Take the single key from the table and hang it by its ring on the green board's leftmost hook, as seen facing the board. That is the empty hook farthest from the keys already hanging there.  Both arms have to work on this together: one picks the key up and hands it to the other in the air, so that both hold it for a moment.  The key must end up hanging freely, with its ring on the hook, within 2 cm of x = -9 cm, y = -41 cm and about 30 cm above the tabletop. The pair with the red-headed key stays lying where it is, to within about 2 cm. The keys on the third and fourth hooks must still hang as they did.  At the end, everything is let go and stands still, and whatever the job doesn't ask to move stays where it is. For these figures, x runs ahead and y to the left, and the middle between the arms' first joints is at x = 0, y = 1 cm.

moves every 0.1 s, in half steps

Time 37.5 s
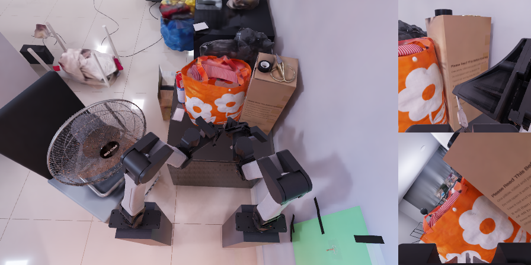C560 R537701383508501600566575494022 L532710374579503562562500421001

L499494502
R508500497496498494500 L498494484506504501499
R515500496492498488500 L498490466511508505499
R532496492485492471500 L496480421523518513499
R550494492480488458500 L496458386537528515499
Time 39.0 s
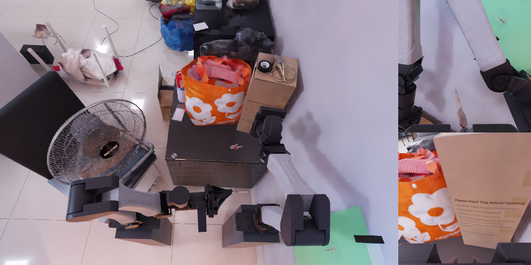C560 R565700376504542591599507492022 L534696298600501505503575433001

R518482504497486477500 L529464388573506503499
R514484504497490483500 L539460395573502498499
R509486504499492488500 L562456403571496493499
R506486505501494494500 L577448408570494486499
R505490504502496496500 L594452419563490482499
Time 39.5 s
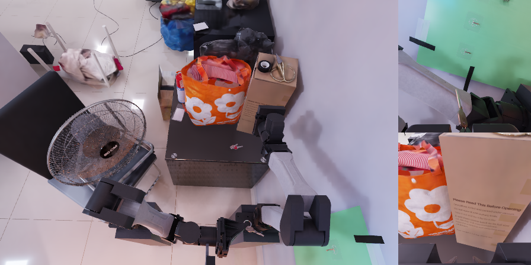C560 R567699376504544590600499496022 L545693271600500494498596472001

R503490503 L603458428558488483499
R503490503 L617464445547488484499
R503490503 L626466454536490483499
R501490503 L637466470523492482499
R501494503 L644468477515494482499
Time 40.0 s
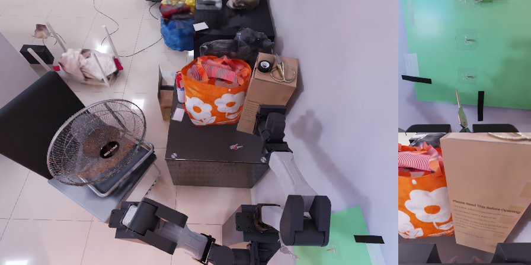C560 R568698377504543590600498497022 L571690257600492496508600497001

L636474487509496484499
L628480499506496487499
L596484506504498491499
L568484505503498493499
L540482505
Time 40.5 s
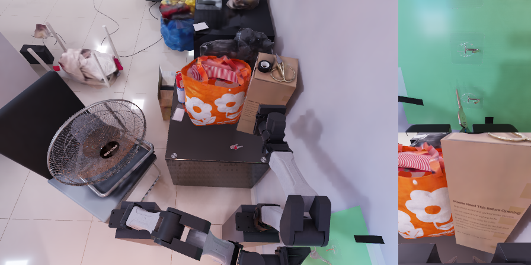C560 R568698377503543590600498498022 L591690255599486498514599500001

L524484504
L516488509
L514490508
L514490508
L514490508
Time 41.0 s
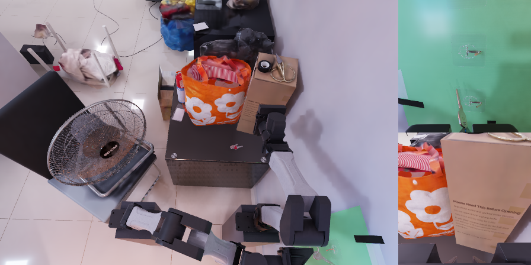C560 R568698377503543590600498498022 L592689255599485498515599501001

L511492509
L507494508
L503498503
hold
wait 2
L504502491
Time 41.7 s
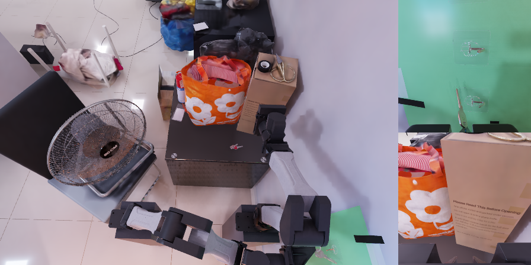C560 R568698377503543590600498498022 L594688256599485498515599501001

L508502482
L512502468
L514502460
L511502466
L507502475
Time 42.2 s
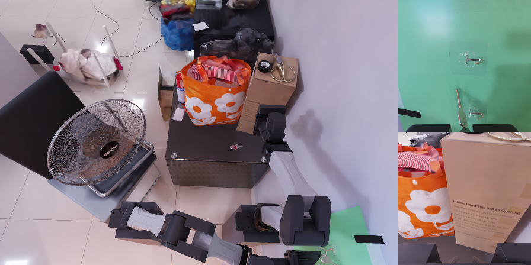C560 R568698377503543590600498498022 L597688252599485497515599501001

L507504494
L506504505
L509504509
L510504511
L509504515
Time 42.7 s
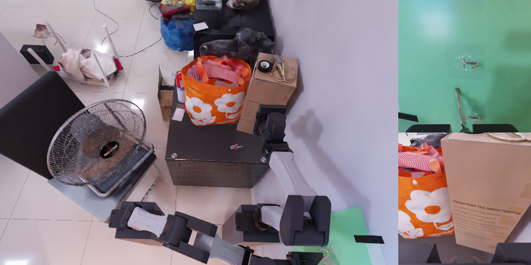C560 R568698377503543590600498498022 L599689252599485497515599501001

L508504517
L504502511
L502502505
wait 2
L504500502
L506502501
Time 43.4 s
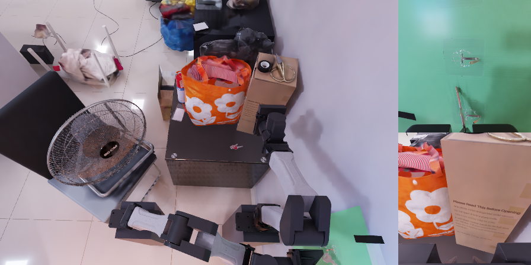C560 R568698377503543590600498498022 L600690254599485498515599502001

L510504502
L514506502
L512506503
L510506502
L506506501
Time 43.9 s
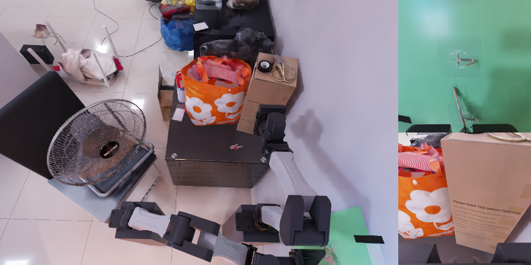C560 R568698377503543590600498498022 L602691254599485498515599502001

L504510502
L502514501
L501516503
L499514502
L499508502
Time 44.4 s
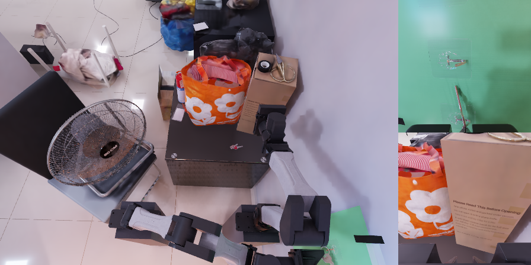C560 R568698377503543590600498498022 L603694254599486498514599502000

L499506502
L499504502
L499504502
L497504501
L499504502
L497504501
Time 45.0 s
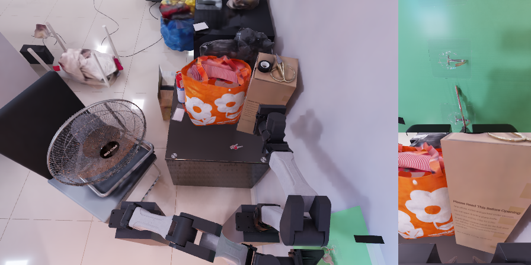C560 R568698377503543590600498498022 L603694254599485498515599502000

L497504501
L499504502
L499504502
L499504502
L499504502
L499504502
L499504502
L500506500
L502508501
L502508501
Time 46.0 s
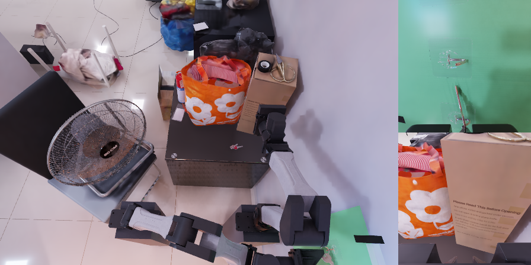C560 R568698377503543590600498498022 L603694254599484498516599501000

L504510502
L504508500
L503508497
L503506499
L503506499
L503506499
L503506499
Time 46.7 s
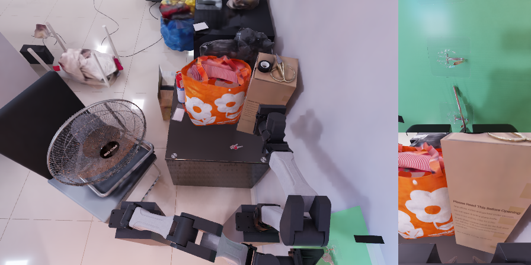C560 R568698377503543590600498498022 L603694254599484498516599501000

L503506499
L501504498
L501504498
L501504498
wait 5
L499502497499502502524
L499502497500502500524
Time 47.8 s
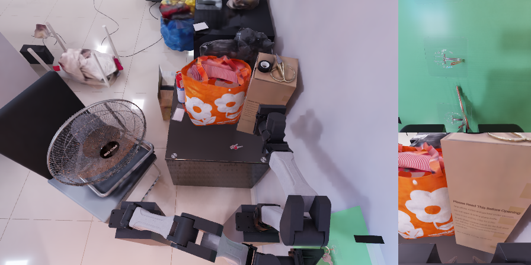C560 R568698377503543590600498498022 L603696254599485498515599501017

L498500499500500500517
L498490499
L498484499
L498486499
L498486499
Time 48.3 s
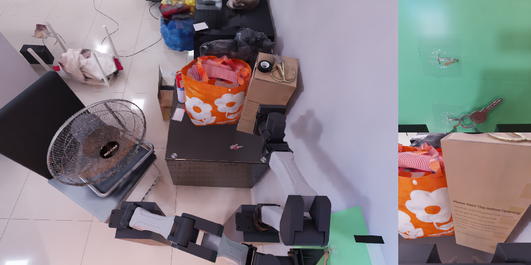C560 R568698377503543590600498498022 L603697254599486498514599501024

L489488500
L482488501
L462490502
L444484503
L433470503
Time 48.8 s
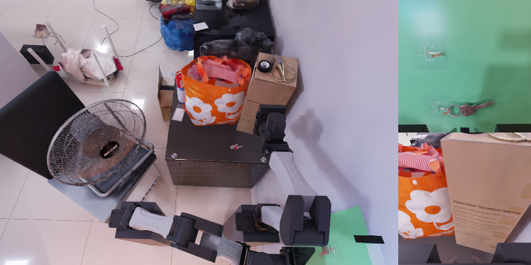C560 R568698377503543590600498498022 L597703256599490498511599502024

L429454496498500490500
L438448492498500490500
L449456492499500493500
L469460497499498493500
L481462498499498493500
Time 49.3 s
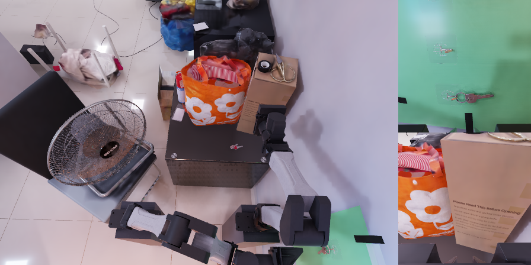C560 R568698377503543590600498498022 L588701255599489497512599501024

L487460499499498493500
L489460500499498493500
L490458498500498491500
L490458498500498491500
L493462497499500493500
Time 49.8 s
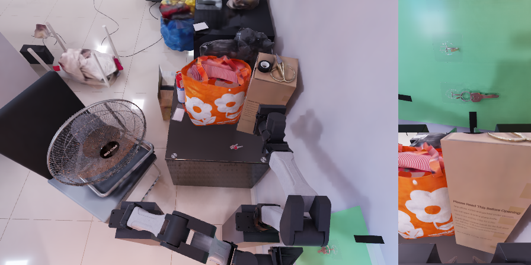C560 R568698377503543590600498498022 L588698255599486497514599501024

L495478498
L498494499
L498506499
L500508500
L500506500
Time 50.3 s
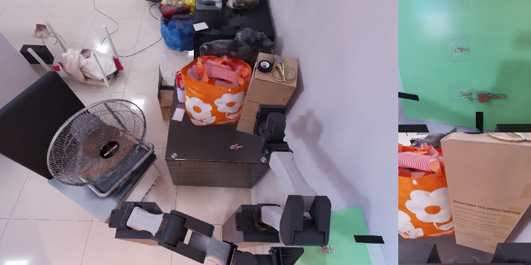C560 R568698377503543590600498498022 L587696255599485497515599501024

L501504498
L501504498
L500504500
L500504500
L500504500
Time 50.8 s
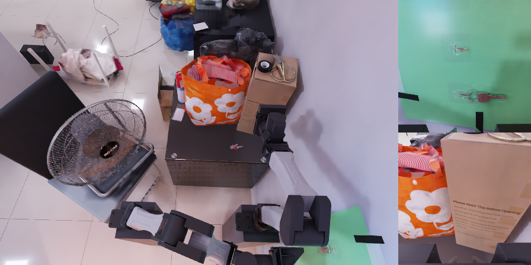C560 R568698377503543590600498498022 L587696255599485497515599501024

L500504500
L500504500
L500504500
L500504500
hold
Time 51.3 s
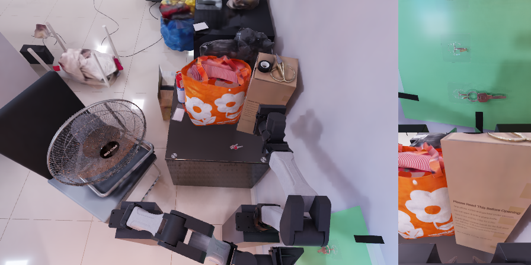C560 R568698377503543590600498498022 L587696255599485497515599501024

done
